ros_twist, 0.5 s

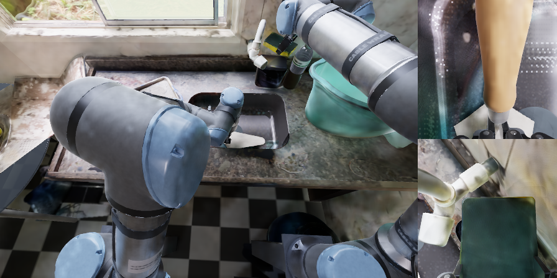R 737 -247 202, 20 23 -95, 81 -59 3, 71. L 478 -45 -79, 3 1 -100, 100 -2 3, 9. Camera 68 -2 743, 43 4 -90, 4 -100 -3

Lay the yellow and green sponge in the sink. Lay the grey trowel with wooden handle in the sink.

right_twist: {linear: {x: 0.000, y: 0.000, z: 0.000}, angular: {x: 0.00, y: 0.00, z: 0.00}}
right_gripper: {position: 0.031}
left_twist: {linear: {x: -0.001, y: 0.000, z: 0.001}, angular: {x: 0.00, y: 0.00, z: 0.00}}
left_gripper: {position: 0.000}
